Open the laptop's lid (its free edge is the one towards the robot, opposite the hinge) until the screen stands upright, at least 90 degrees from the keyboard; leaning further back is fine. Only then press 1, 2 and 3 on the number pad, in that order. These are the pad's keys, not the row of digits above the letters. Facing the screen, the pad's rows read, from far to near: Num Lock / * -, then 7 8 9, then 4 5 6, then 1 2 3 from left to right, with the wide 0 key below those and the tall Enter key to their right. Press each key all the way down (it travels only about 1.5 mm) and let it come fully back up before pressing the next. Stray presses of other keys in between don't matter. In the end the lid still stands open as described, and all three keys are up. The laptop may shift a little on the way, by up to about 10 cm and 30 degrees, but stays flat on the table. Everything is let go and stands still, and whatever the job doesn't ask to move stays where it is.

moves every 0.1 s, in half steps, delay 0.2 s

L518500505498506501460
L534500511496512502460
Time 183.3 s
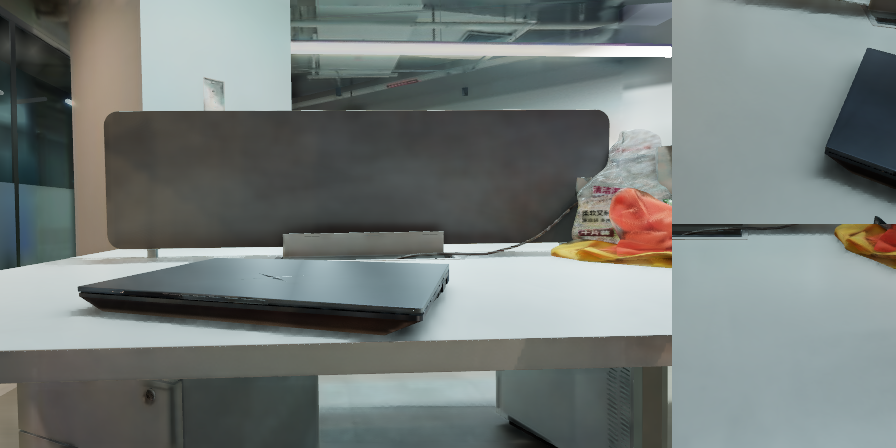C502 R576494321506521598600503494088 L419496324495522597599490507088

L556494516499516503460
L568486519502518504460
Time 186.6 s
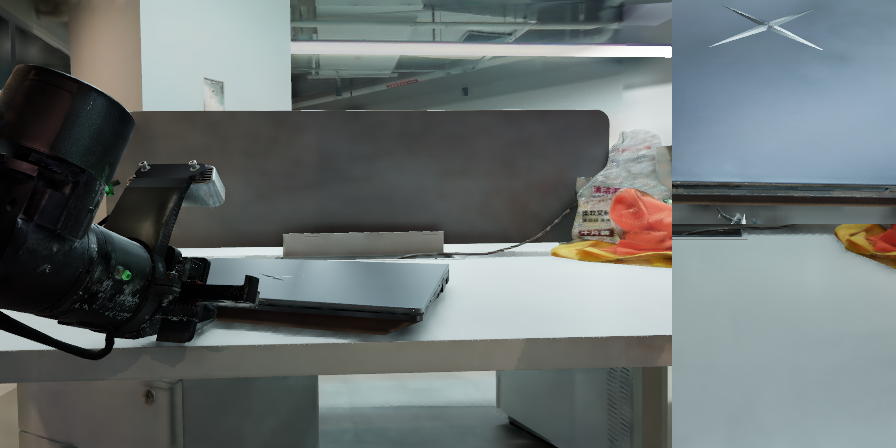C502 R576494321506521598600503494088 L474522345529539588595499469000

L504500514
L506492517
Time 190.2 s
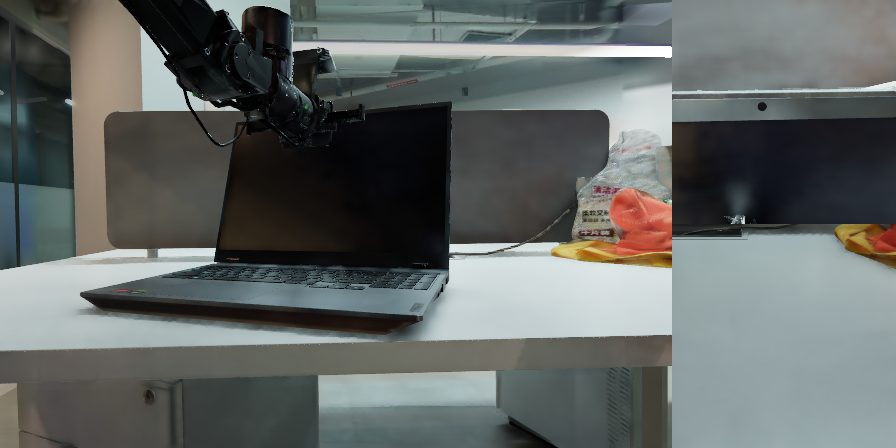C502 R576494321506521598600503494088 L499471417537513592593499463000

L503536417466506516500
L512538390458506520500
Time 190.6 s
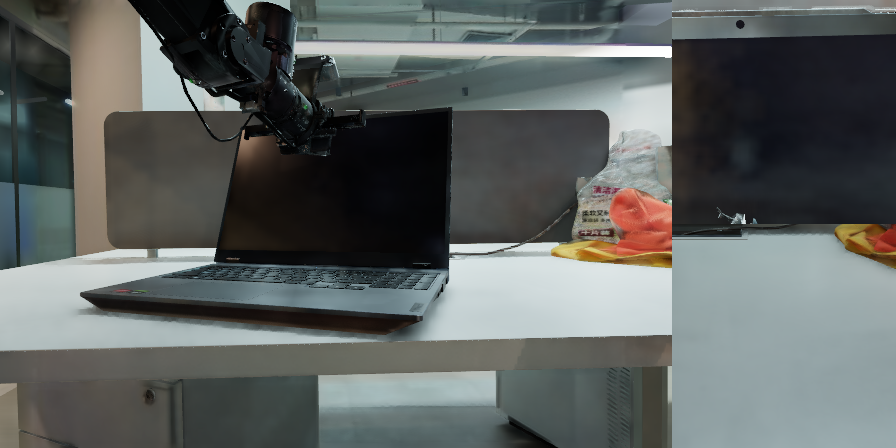C502 R576494321506521598600503494088 L500477405537532587592501461000

L521574389448504525500
L522576392448504525500
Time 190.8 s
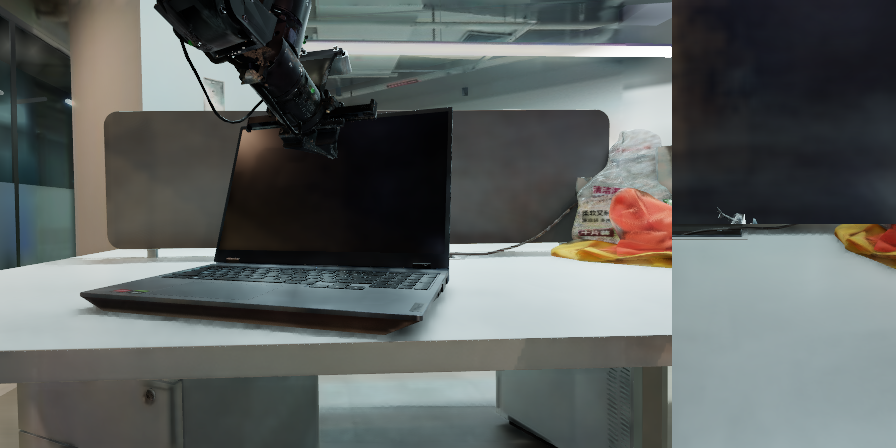C502 R576494321506521598600503494088 L502482394536547581591501459000

L526576404448504525500
L526574415449504524500
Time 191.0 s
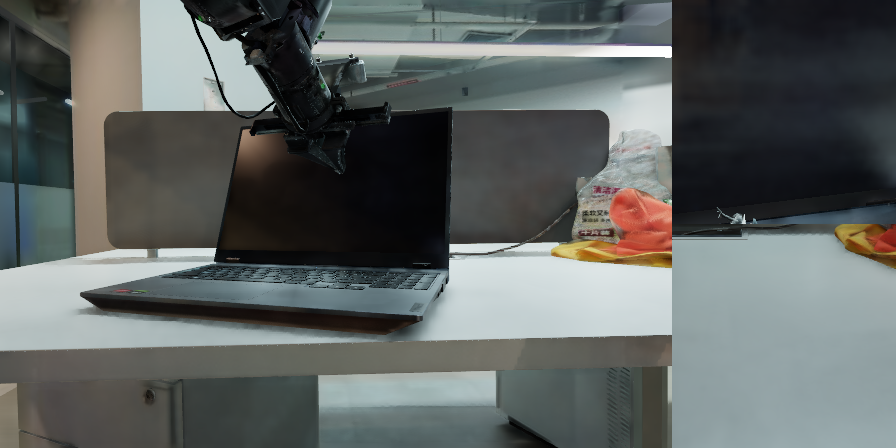C502 R576494321506521598600503494088 L505489384533562571590502457000

L521586428448502525500
L518592434447504527500
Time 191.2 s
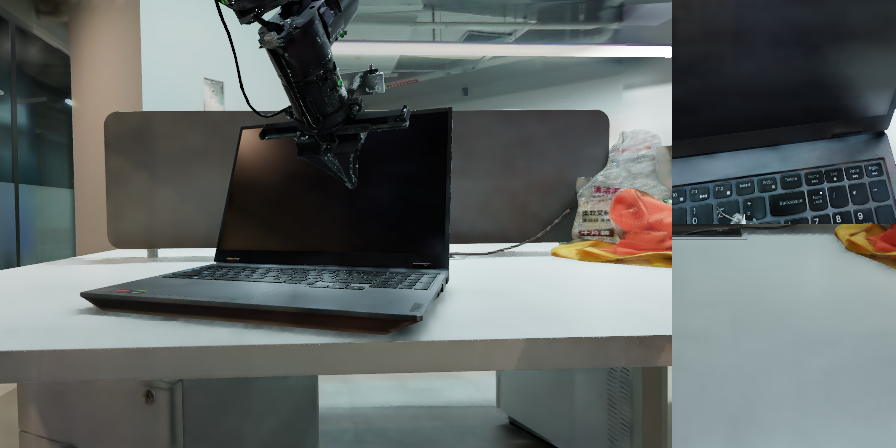C502 R576494321506521598600503494088 L508492378531571564590501456000

L510574451455504521500
L504556463464502517500
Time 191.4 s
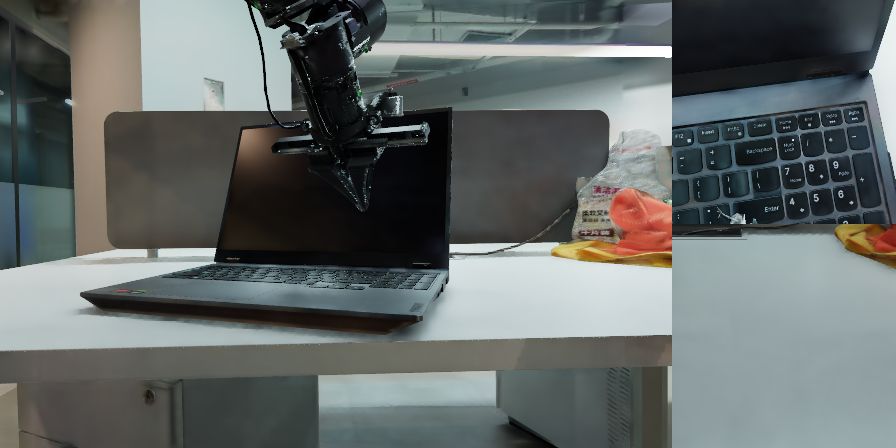C502 R576494321506521598600503494088 L510500373525582552589502455000

L499528478478500510500
L497512484489502505500
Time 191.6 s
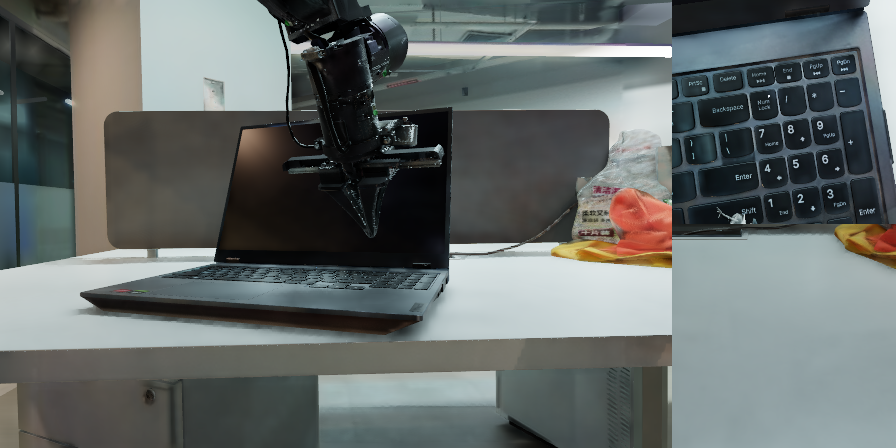C502 R576494321506521598600503494088 L512507369519590539589501454000

L497502488494502501500
L498502492
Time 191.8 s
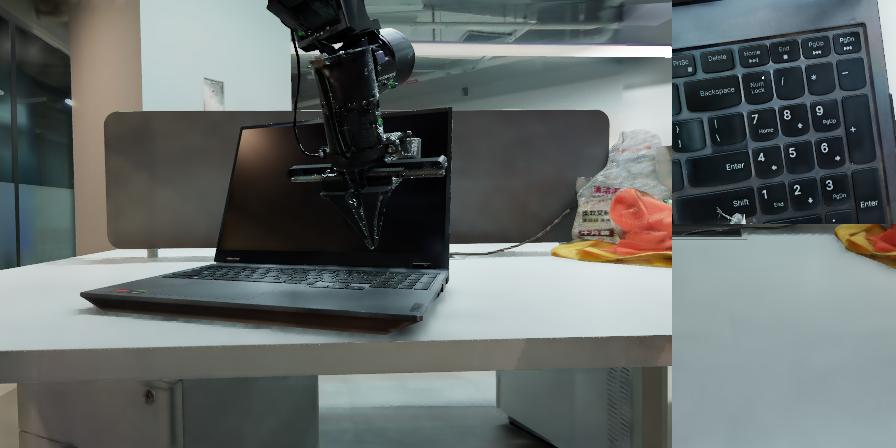C502 R576494321506521598600503494088 L511509368517592536589502454000

L498502492
L498500492
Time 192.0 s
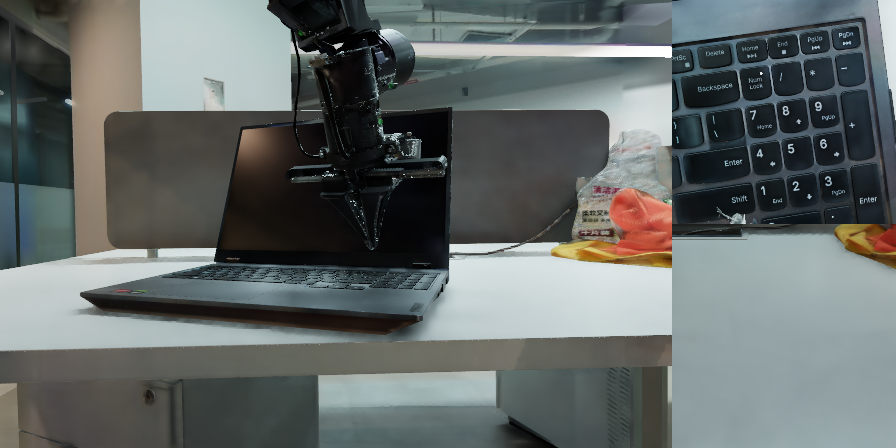C502 R576494321506521598600503494088 L512509368518592536589501454000

L497500495
hold
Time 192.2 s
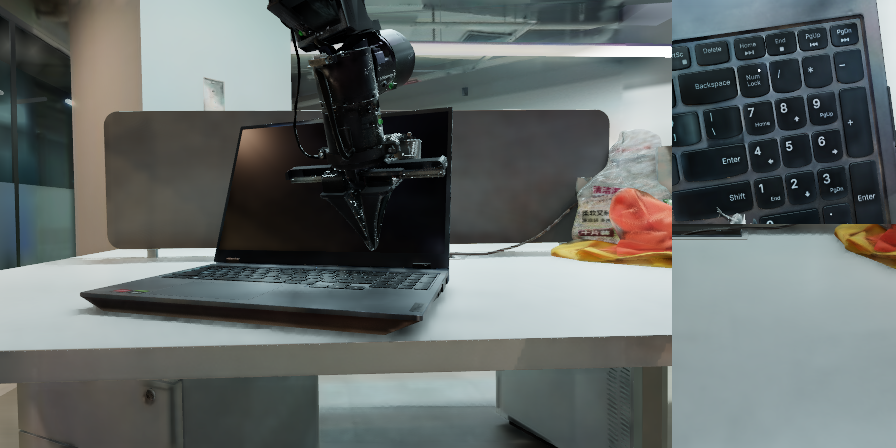C502 R576494321506521598600503494088 L511509368517592535589501454000

hold
hold
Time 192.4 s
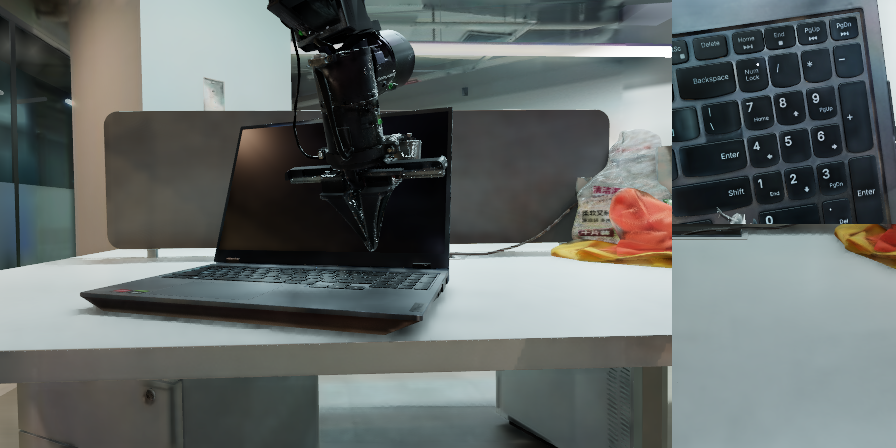C502 R576494321506521598600503494088 L511509367517592534588501453000

L504508498500502500500
L505518497500504500500
L508532503
L511540510
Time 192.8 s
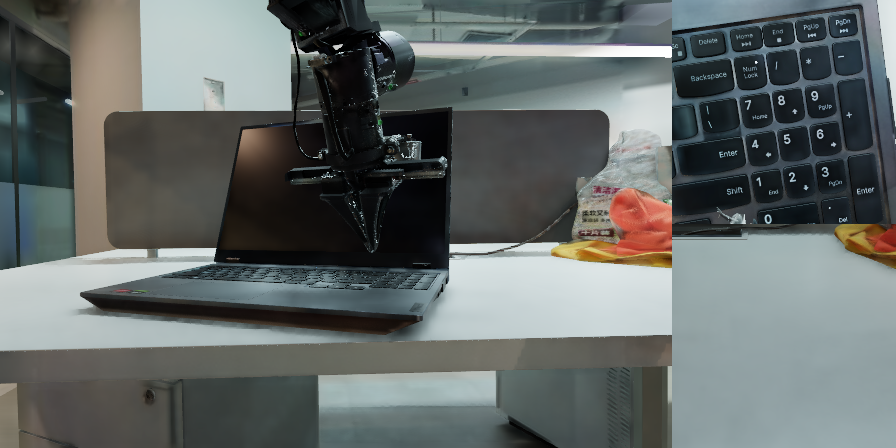C502 R576494321506521598600503494088 L511510367517593534588500453000

L509546509
L504550503
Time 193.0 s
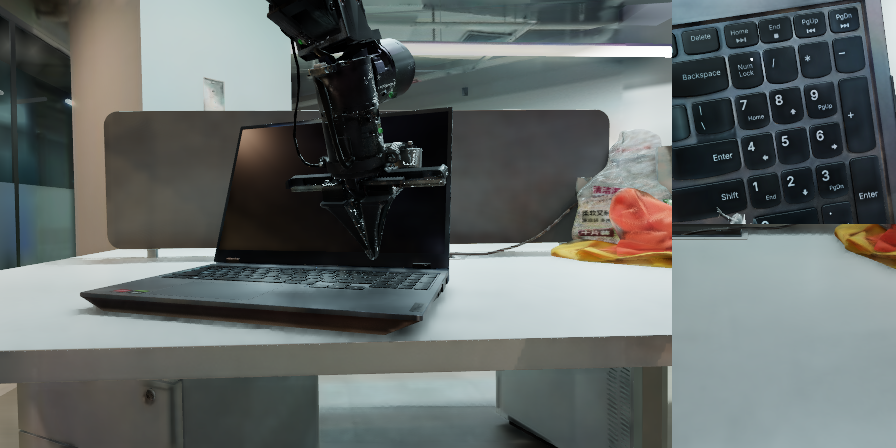C502 R576494321506521598600503494088 L512513368518592534588500453000

L501542497
L500534496
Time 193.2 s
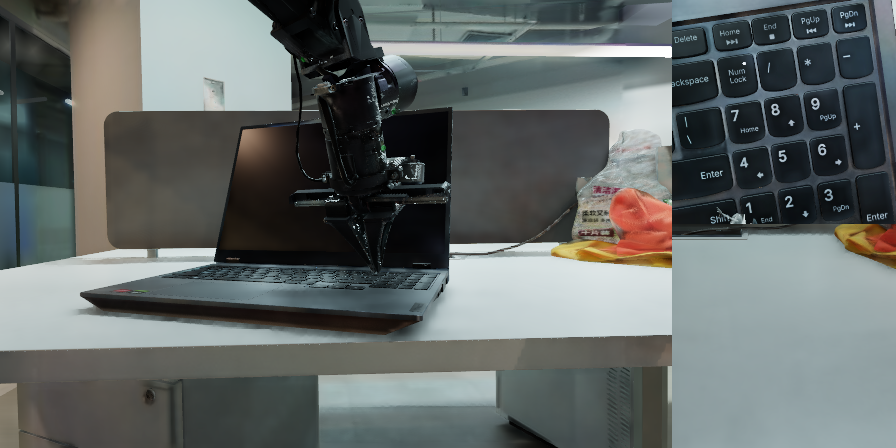C502 R576494321506521598600503494088 L512517367518593533588500453000

L498524496
L497522495
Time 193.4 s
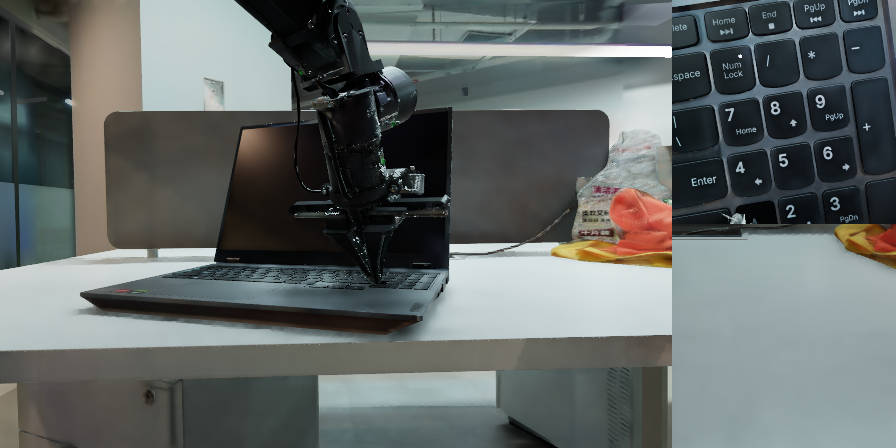C502 R576494321506521598600503494088 L512518368519592535588500453000

L498502496
L499480498
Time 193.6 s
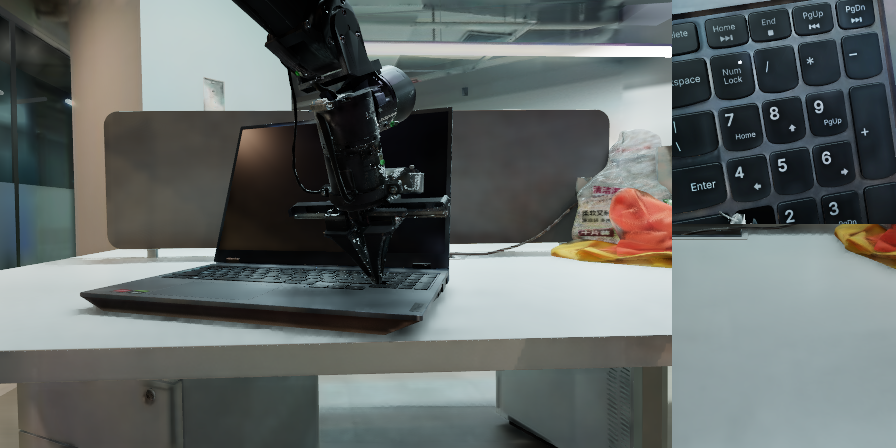C502 R576494321506521598600503494088 L513518368520591536588500453000

L511480495
L524486495
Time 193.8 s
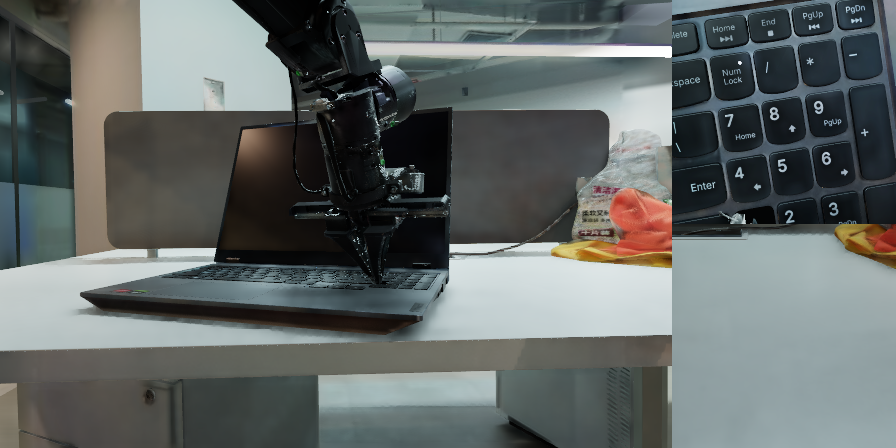C502 R576494321506521598600503494088 L512517368518592534588500453000

L520518491
L509538491
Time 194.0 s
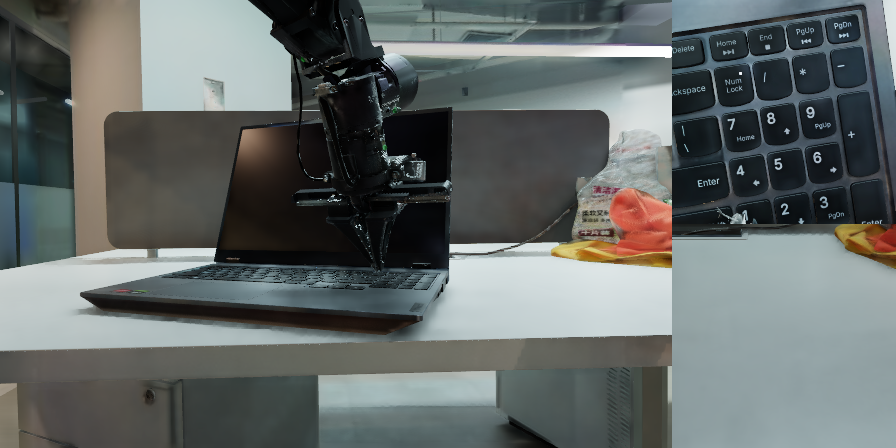C502 R576494321506521598600503494088 L515514368519592535588500452000

L497540495
L496536495
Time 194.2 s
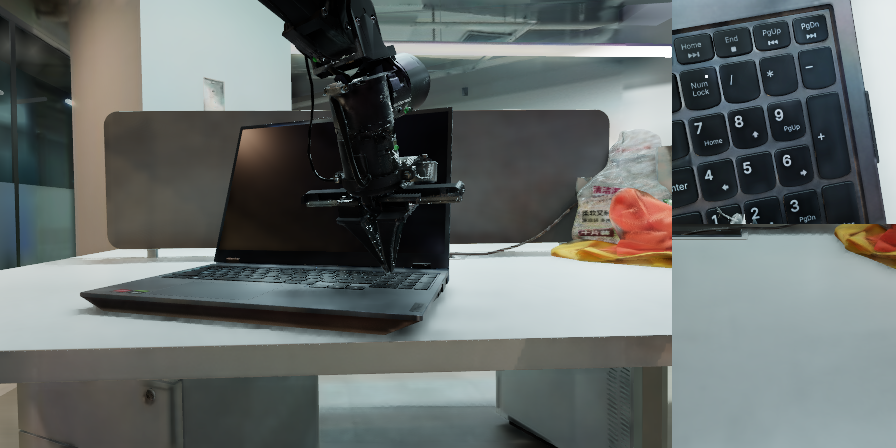C502 R576494321506521598600503494088 L516517366519592533587500451000

L496524497
L496522497
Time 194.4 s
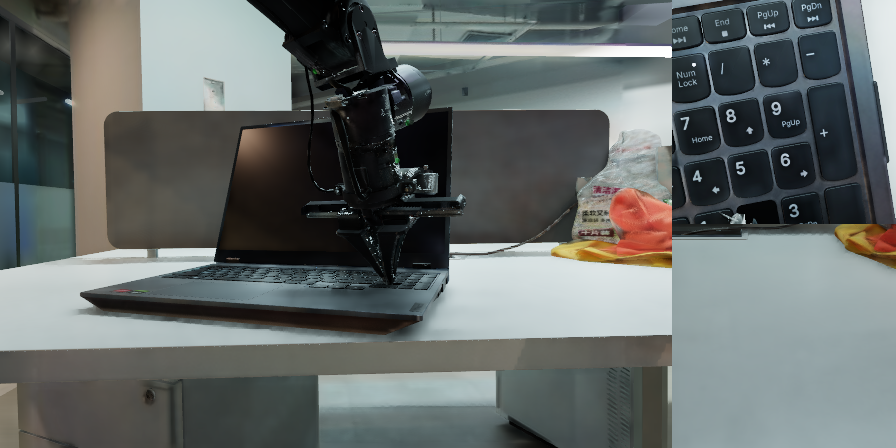C502 R576494321506521598600503494088 L516518366519592534587500451000

L496502497
L497482499
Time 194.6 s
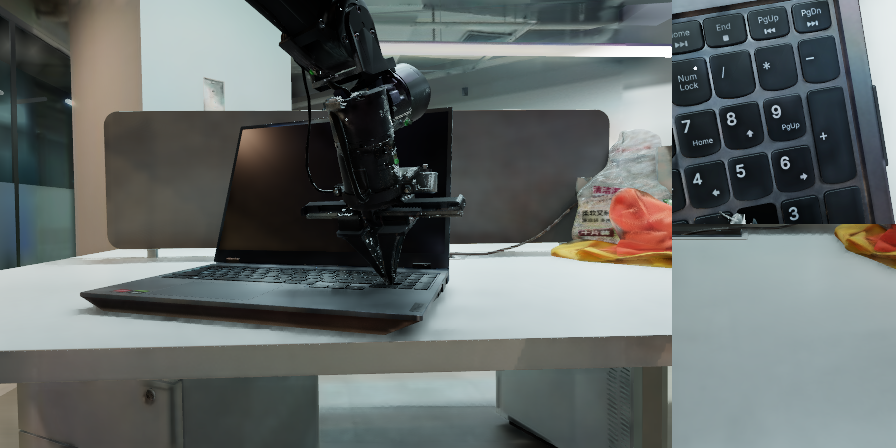C502 R576494321506521598600503494088 L516518367520592535587500451000

L512480497
L528486494
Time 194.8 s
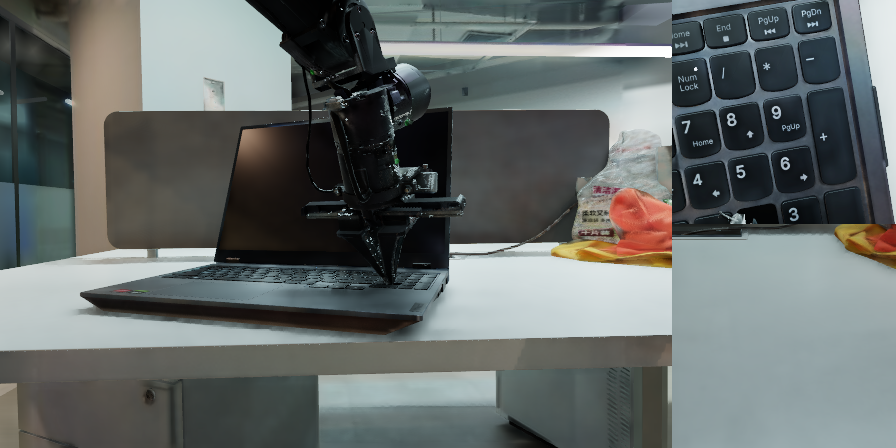C502 R576494321506521598600503494088 L516517366519592534587500451000

L524518489
L511538490
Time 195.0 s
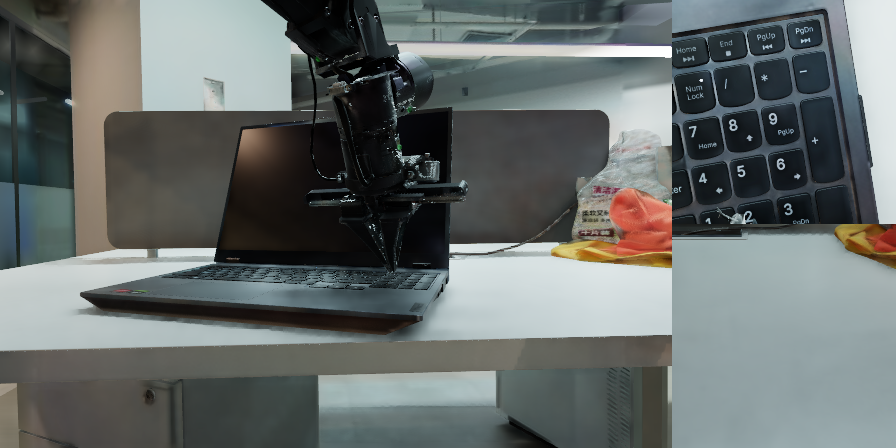C502 R576494321506521598600503494088 L518514367520592535587500451000

L497540495
L494536496
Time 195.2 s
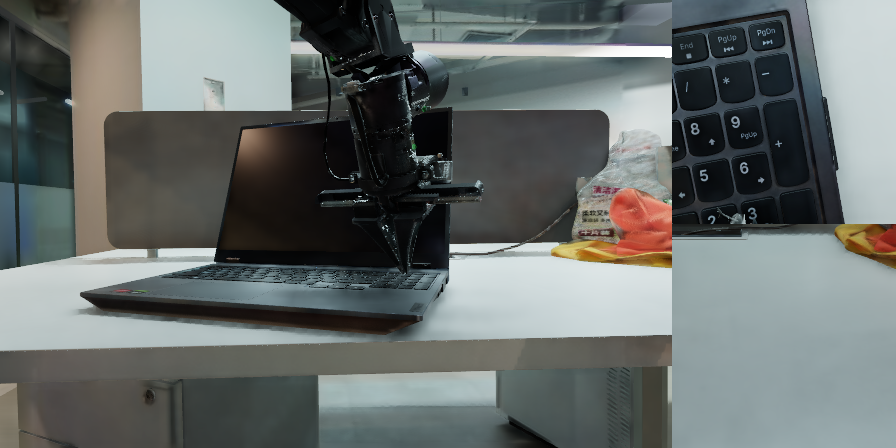C502 R576494321506521598600503494088 L520517365519592533587500451000

L495524498
L495524498
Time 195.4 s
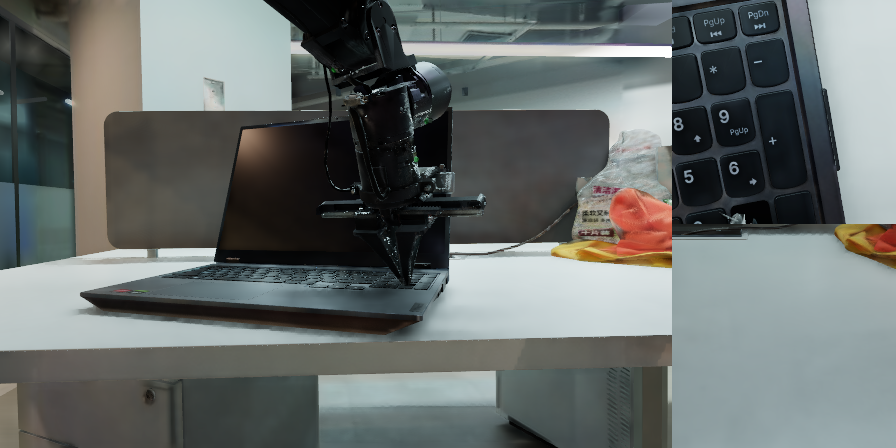C502 R576494321506521598600503494088 L520518365520592534587500451000

L494524496
L491524495
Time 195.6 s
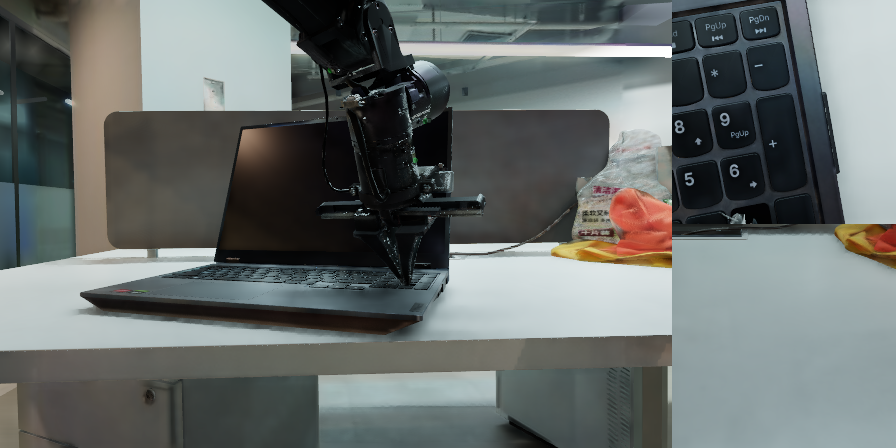C502 R576494321506521598600503494088 L520518365520591535587499451000

L491524495
L491524495
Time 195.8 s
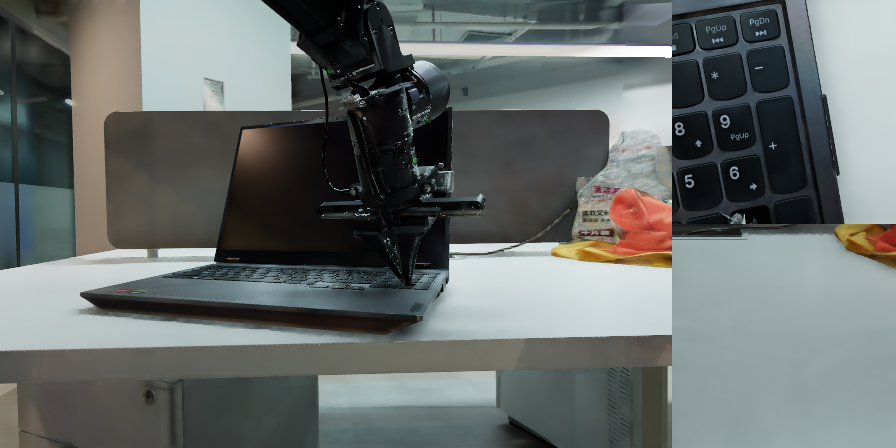C502 R576494321506521598600503494088 L520518365520591535587499451000

L493524494496500506500
L493524494496500506500
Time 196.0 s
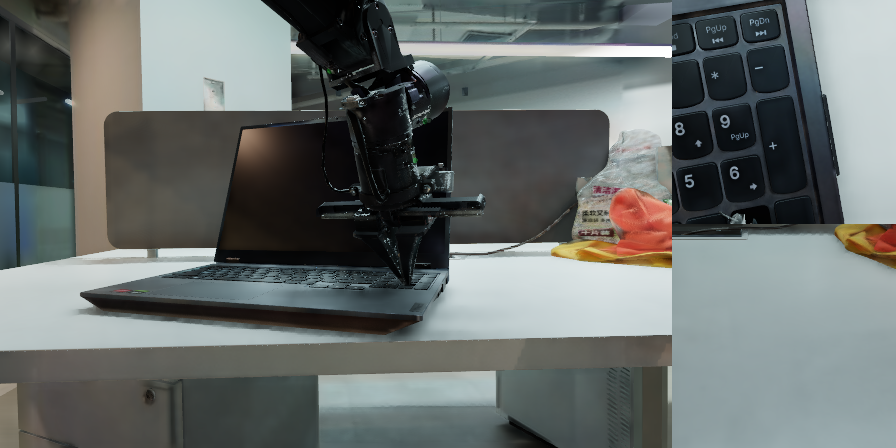C502 R576494321506521598600503494088 L520518365520591535587499451000

L493502499496498506500
L494480501498498505500
L487452486497500504540
L483426477501500502540
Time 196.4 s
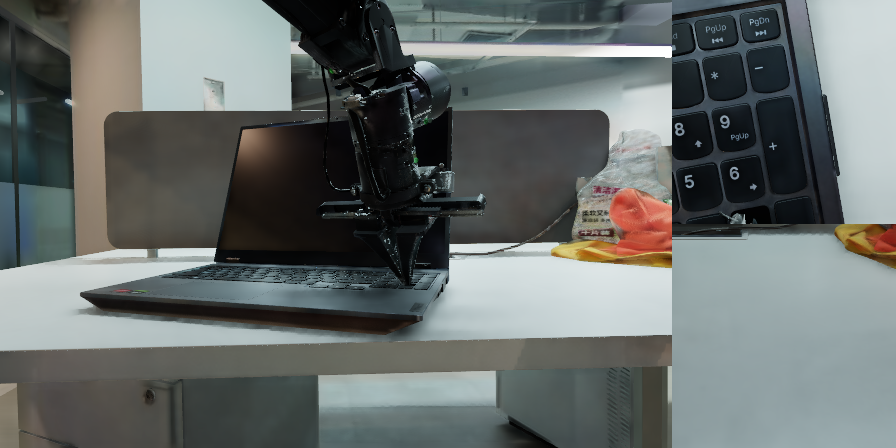C502 R576494321506521598600503494088 L520518365519592534587500451000

L485408454509500496540
L490404436517498490540
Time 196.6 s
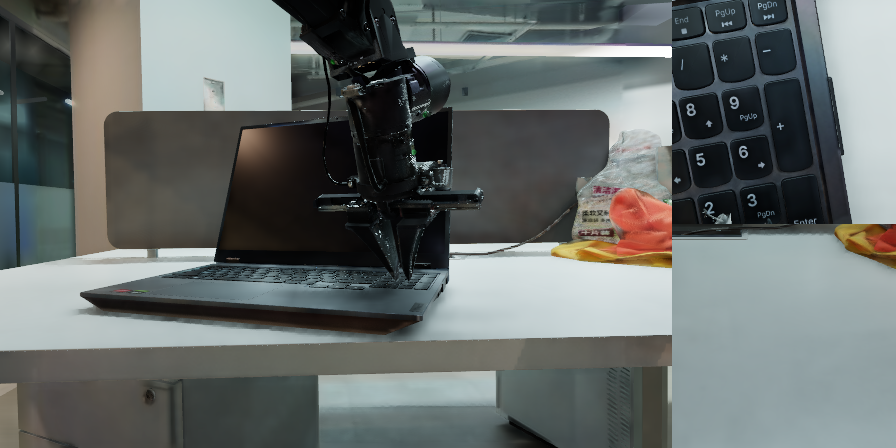C502 R576494321506521598600503494088 L518513363517593532587501451030

L489416425523500487540
L484422428527498483529
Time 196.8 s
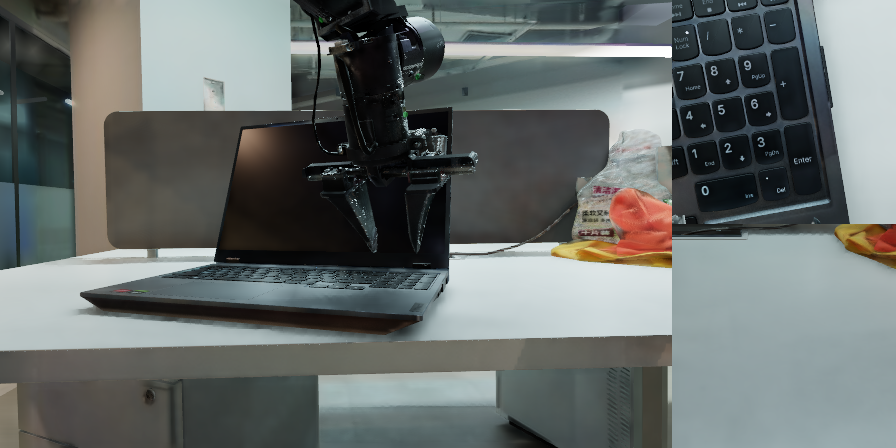C502 R576494321506521598600503494088 L516505356518592536587502451058

L483436444525498484513
L487446458522496485500
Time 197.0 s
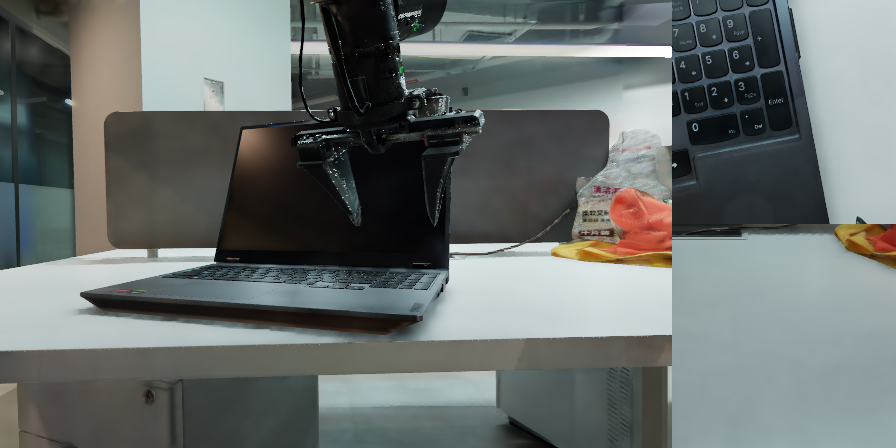C502 R576494321506521598600503494088 L514499348522588541587502450084

L496466482515496491500
L501482497508498494500
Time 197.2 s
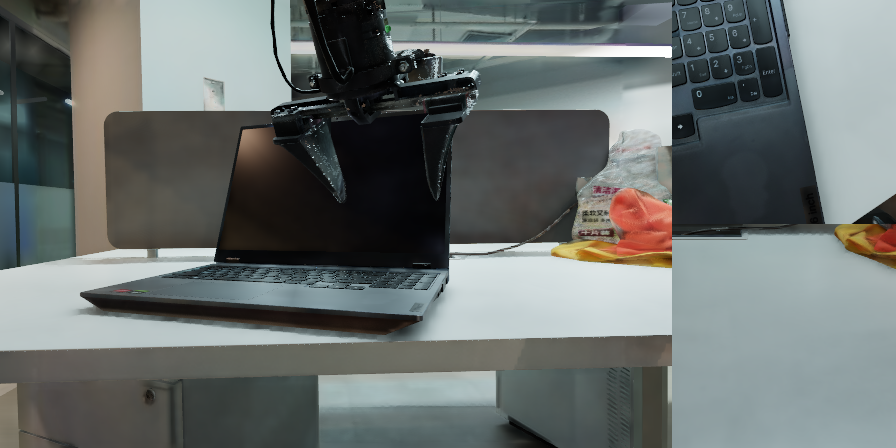C502 R576494321506521598600503494088 L512494343525585547587501450087

L503490507505498496500
L503490505
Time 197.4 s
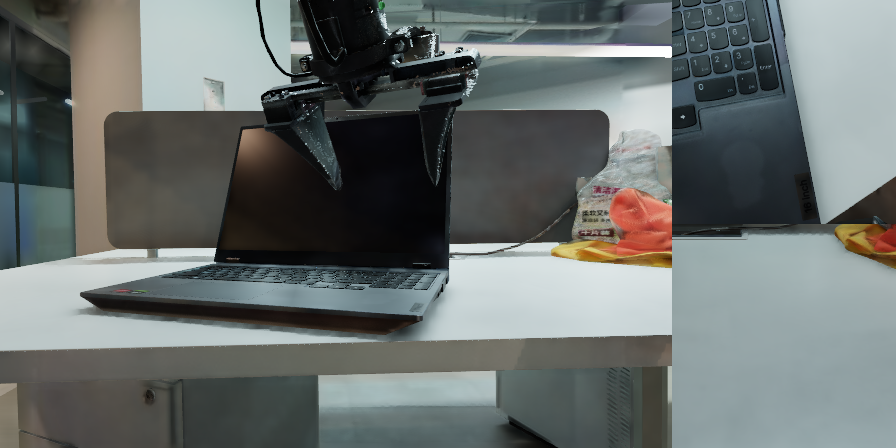C502 R576494321506521598600503494088 L512493342526583549587501451087

L504488505
L504488505
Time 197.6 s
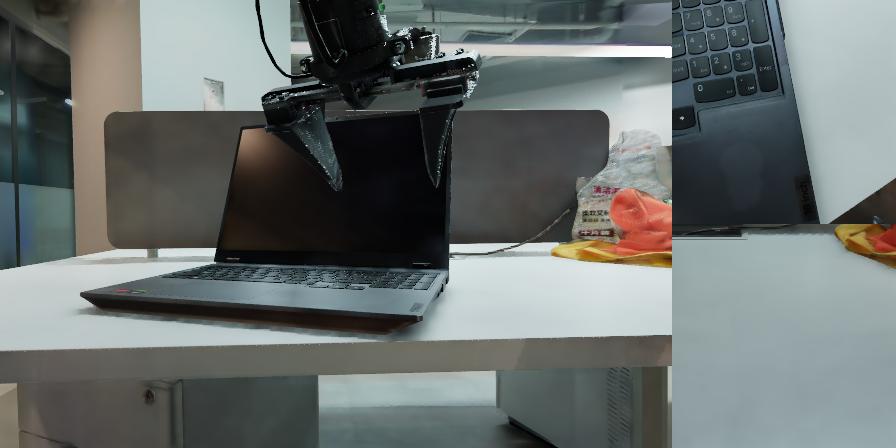C502 R576494321506521598600503494088 L512493342526583549587501451087

L503490505
L502492504
L501494502
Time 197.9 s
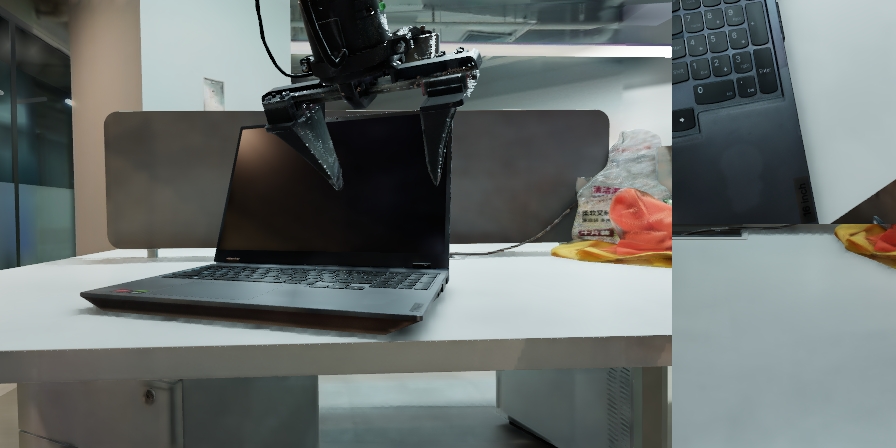C502 R576494321506521598600503494088 L512493342527583549587501451087

hold
hold
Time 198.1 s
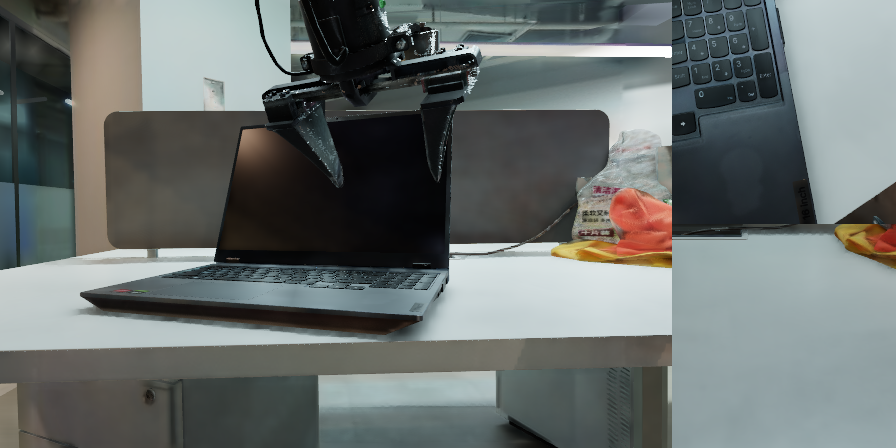C502 R576494321506521598600503494088 L512492342527582550587501451087

hold
hold
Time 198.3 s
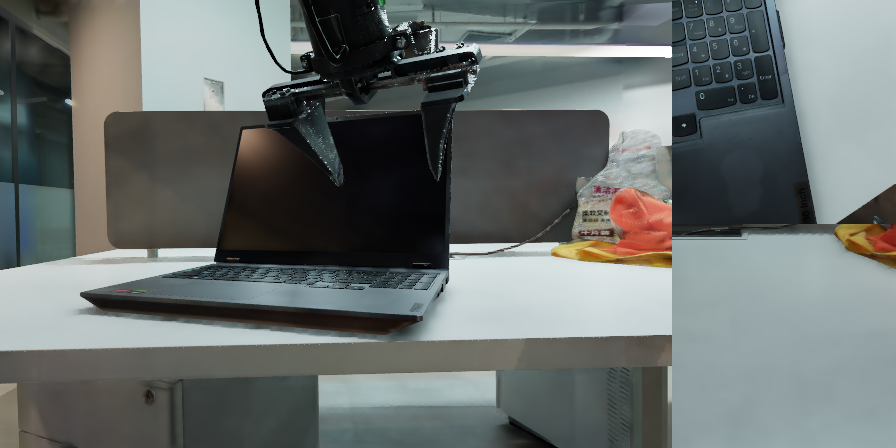C502 R576494321506521598600503494088 L512492342527582550587501451087

hold
hold
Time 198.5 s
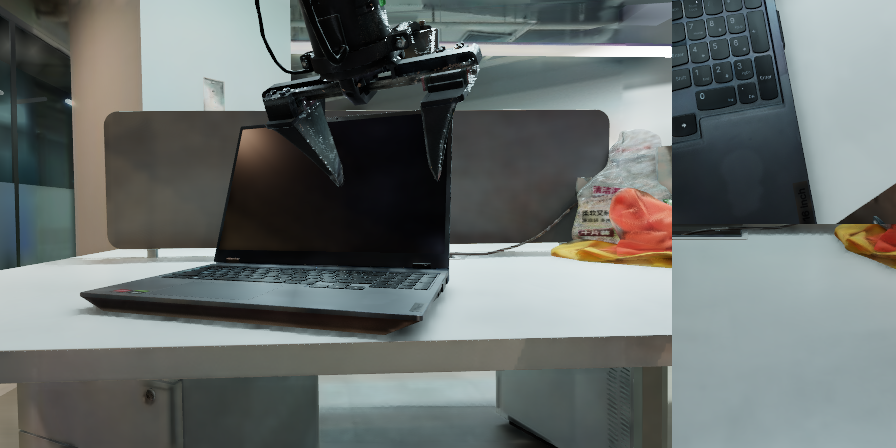C502 R576494321506521598600503494088 L512492342527582550587501451087

hold
hold
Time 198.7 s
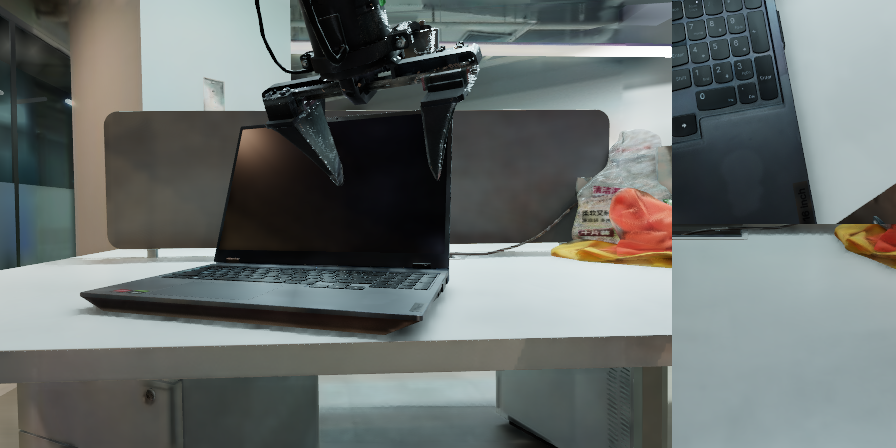C502 R576494321506521598600503494088 L512492342527582550587501451087

hold
hold
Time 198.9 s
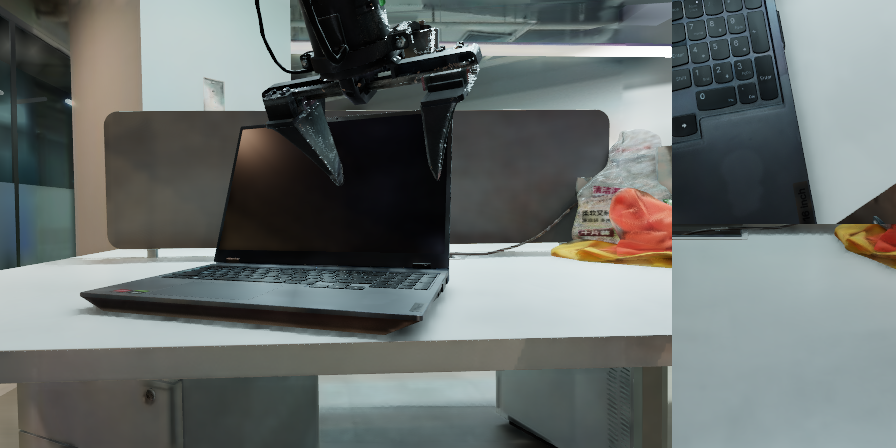C502 R576494321506521598600503494088 L512492342527582550587501451087

hold
hold
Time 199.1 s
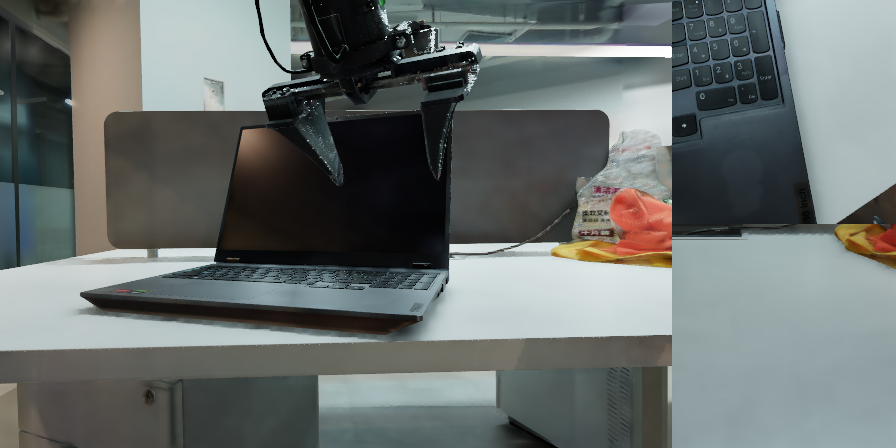C502 R576494321506521598600503494088 L512492342527582550587501451087

hold
hold
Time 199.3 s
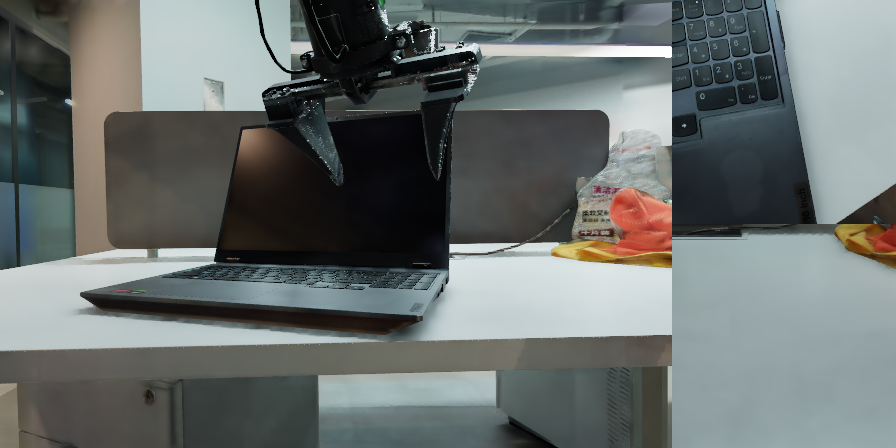C502 R576494321506521598600503494088 L512492342527582550587501451087

done
